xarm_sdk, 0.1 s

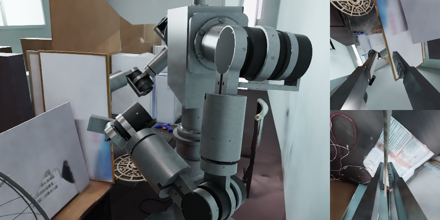R 503 -385 78, 14 2 -99, -18 98 0, 7. L 334 42 359, 8 -96 -27, 95 0 30, 26. Base. Camera 282 876 704, -15 -93 -34, -99 16 0
right.set_servo_cartesian([503.3, -385.2, 78.4, -179.9, 8.2, -169.6])
right.set_gripper_position(76)
left.set_servo_cartesian([333.6, 41.9, 359.2, 131.5, 66.4, 44.0])
left.set_gripper_position(286)
base.move(0.0, 0.0, 0.0)

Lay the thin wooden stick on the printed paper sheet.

right.set_servo_cartesian([502.9, -385.9, 66.3, -179.9, 8.1, -169.5])
right.set_gripper_position(0)
left.set_servo_cartesian([333.3, 41.7, 359.1, 131.5, 66.4, 44.0])
left.set_gripper_position(277)
base.move(-0.1, 0.0, 0.0)
